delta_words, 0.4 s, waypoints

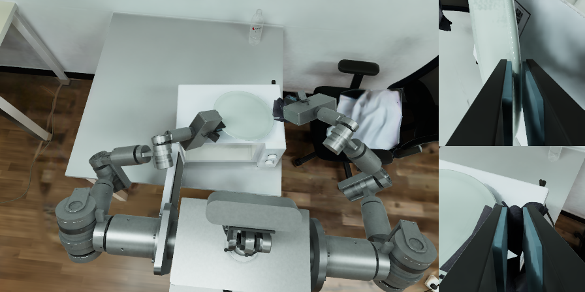R 274 921 543, -38 66 65, 90 9 42, 10. L 18 972 465, 65 61 45, -50 79 -36, 6. Camera 1063, 1 93 37, 100 -2 0

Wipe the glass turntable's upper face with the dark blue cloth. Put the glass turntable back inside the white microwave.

R right 54 up 4 near 9 cw 4 tipright 2 close 10 L left 7 up 95 near 36 tipnear 5 cw 3 tipleft 6 close 6
